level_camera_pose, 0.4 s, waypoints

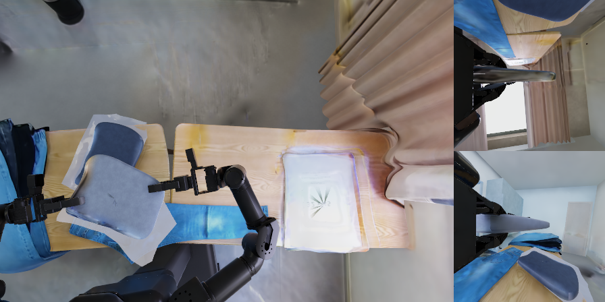R -286 912 -34, -99 1 -16, 0 99 11, 35. L -533 909 -76, 99 1 16, 3 -99 -11, 37. Camera 1196, 0 99 12, 100 0 0
R429728242401501484500599511035 L367727231599501516503401489037

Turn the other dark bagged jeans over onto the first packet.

R428727241401500484490577563000 L367727231599500517511423437000
